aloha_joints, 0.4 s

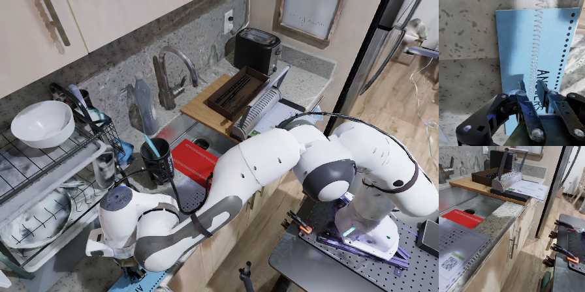R joints 43 52 8 -67 5 127 -43, 498 632 209, -4 24 -97, -100 4 5, 23. Camera 157 654 1074, 38 -52 -77, -81 -59 0
[0.757, 0.902, 0.147, -1.178, 0.084, 2.213, -0.758, 0.26]

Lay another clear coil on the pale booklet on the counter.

[0.551, 0.570, 0.151, -1.642, 0.237, 2.255, -0.695, 0.25]
